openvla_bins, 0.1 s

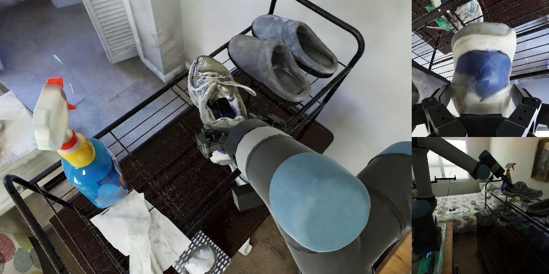R 44 -23 496, -20 -29 94, -96 26 -13, 78. Camera 866, 1 -46 -89

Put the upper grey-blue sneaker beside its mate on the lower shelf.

138 140 113 119 129 122 114
